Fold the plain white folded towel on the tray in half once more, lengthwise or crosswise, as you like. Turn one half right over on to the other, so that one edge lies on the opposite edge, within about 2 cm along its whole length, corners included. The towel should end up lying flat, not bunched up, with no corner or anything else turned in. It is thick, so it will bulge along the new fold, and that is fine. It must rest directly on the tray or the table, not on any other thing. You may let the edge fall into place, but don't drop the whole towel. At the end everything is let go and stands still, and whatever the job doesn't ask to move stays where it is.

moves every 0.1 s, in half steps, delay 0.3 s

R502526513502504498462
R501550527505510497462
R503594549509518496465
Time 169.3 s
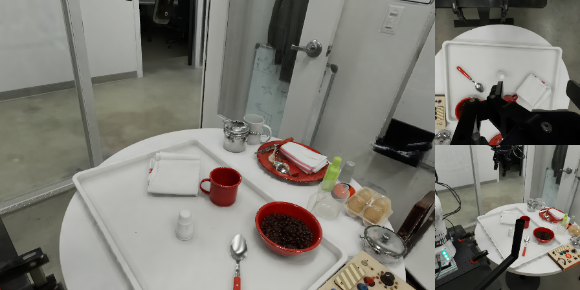C532 R474520356477597503433482572084e406443268

R499626567511526494475
R498646577511530494485
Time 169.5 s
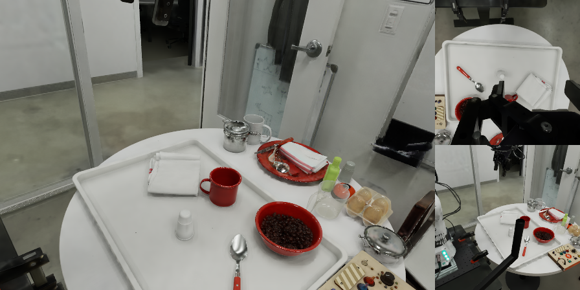C532 R475521356478597503433482572076e406443268

R497654581513532494495
R499654581513532494500
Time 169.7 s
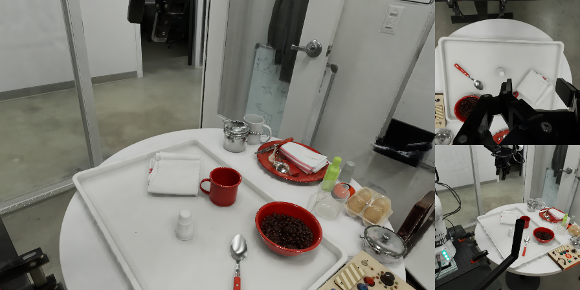C532 R476527359480598506435482574056e407443269

R501652580513532494500
R503650578513534494500
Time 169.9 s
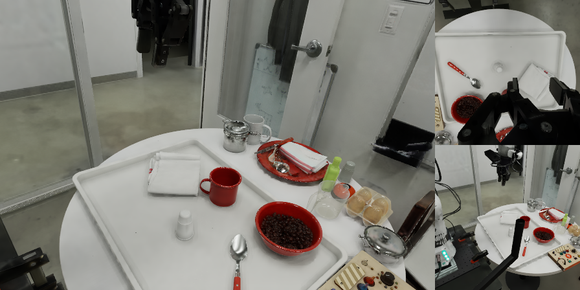C532 R476538365482598510440481577046e409443272

R503650578513534494500
R505652578513534494500
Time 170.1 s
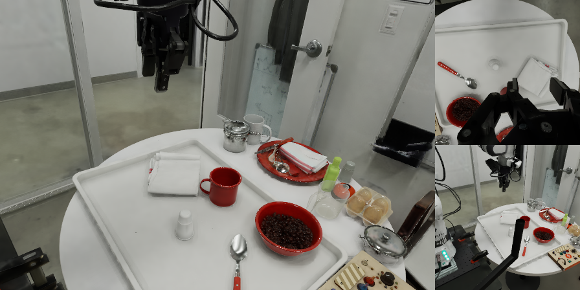C532 R476550371485598515445479581046e412443276

R505654578513534494500
R507656579514534492500
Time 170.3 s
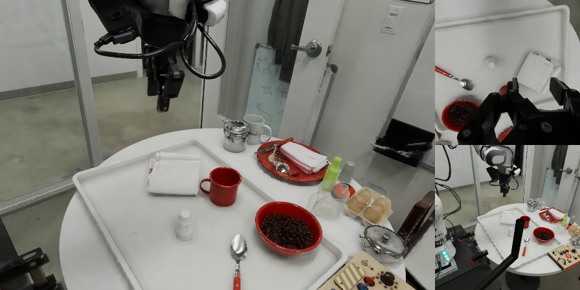C532 R476562377488597519451477584046e417444282

R509658579514534492500
R509660579513532494500
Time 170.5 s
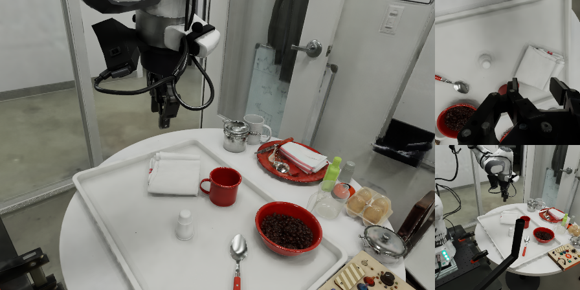C532 R476573382491597524457475587046e422445290

R513660582513532494500
R519656581515528495500
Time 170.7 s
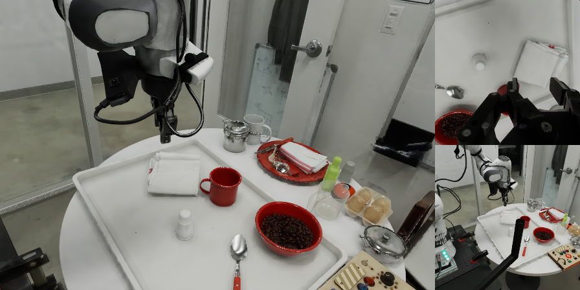C532 R476584387496596527463473589046e427449298

R526656578516528493500
R528642568513524494500
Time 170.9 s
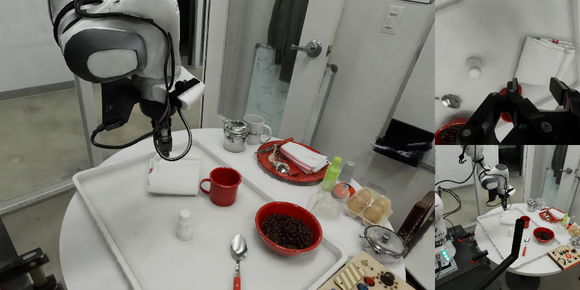C532 R475596391500595530470471591046e433454307

R530628559513522496500
R525600550511518498500
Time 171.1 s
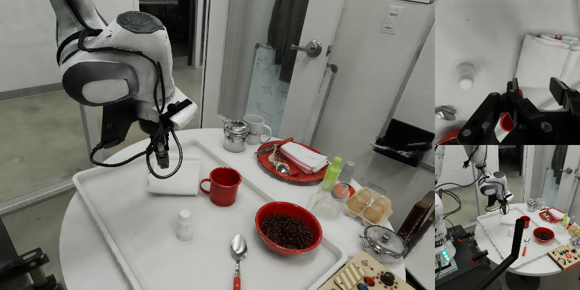C532 R475607396505594533476469592046e440461316

R523576541511514498500
R520542532509510498500
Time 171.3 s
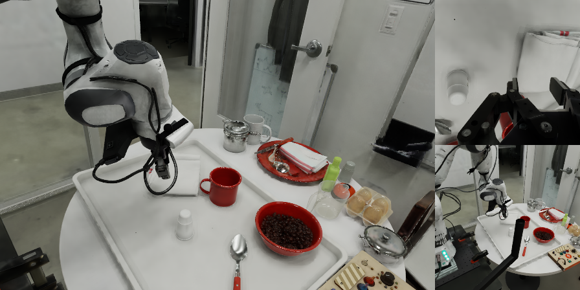C532 R476618400508593535481467592046e448470322

R517518526507504497500
R514502521507502497500
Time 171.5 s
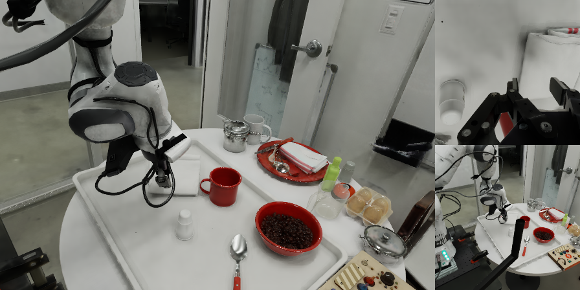C532 R477626402510593536485466593046e453479326

R513494517
R510492512
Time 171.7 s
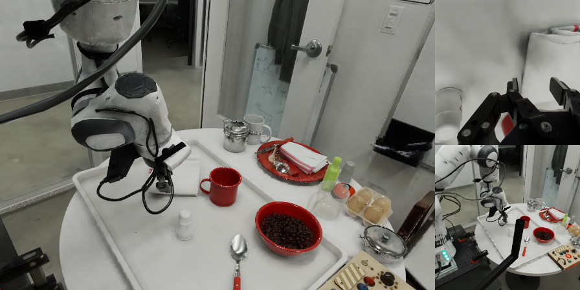C532 R477630403511592537488465593046e456483328

R510494510
R509498508
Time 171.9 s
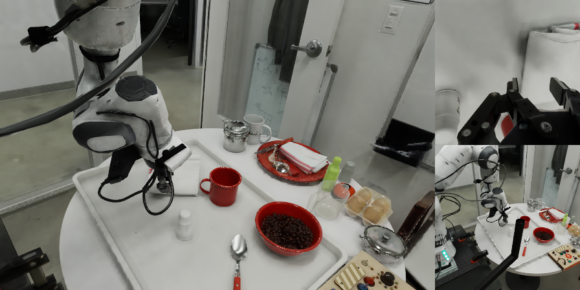C532 R478630404512592537488464593046e457485328

R505500505
hold
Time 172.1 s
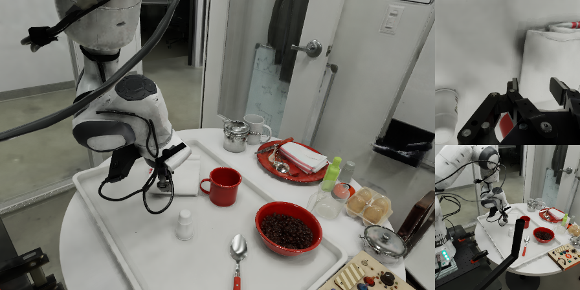C532 R478630405512592538488463592046e457485328

hold
hold
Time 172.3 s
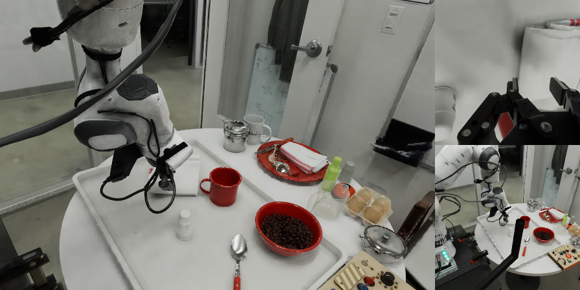C532 R479629405513591539488463592046e458485327

hold
hold
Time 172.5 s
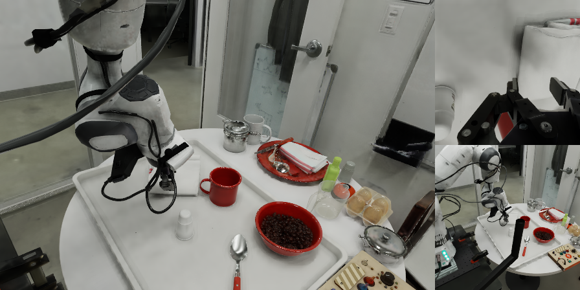C532 R479629405513591539488462592046e459485327

hold
hold
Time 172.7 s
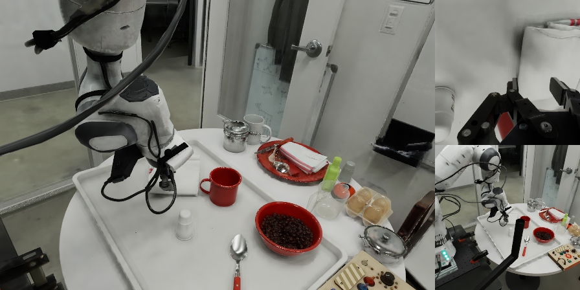C532 R479630405513591539488462592046e459486327

R522514504
R545530511
R543550510
R531566508
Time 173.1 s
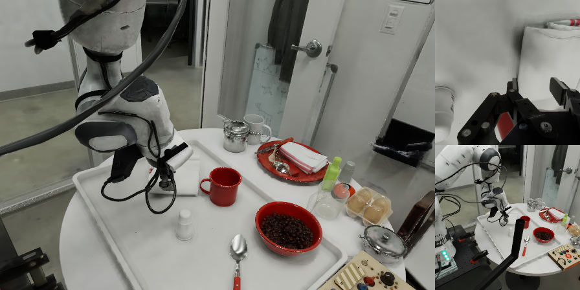C532 R479630406513591539488462592046e459486327

R513564507
R505556507
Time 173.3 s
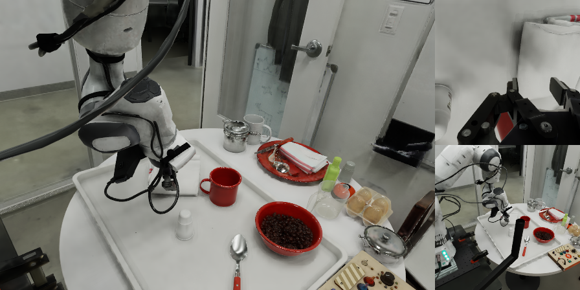C532 R482630407513591540488462592046e460487328

R505540507
R507528505
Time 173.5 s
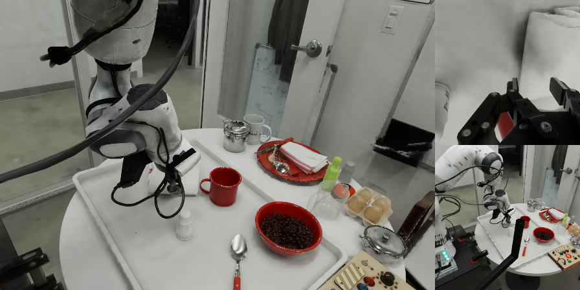C532 R484635407513591540488462592046e461491328

R507520503
R508516501
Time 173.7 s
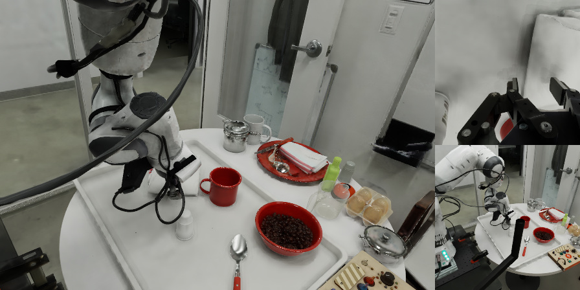C532 R483639407512591539488462592046e463494329

R506514499
R506516499
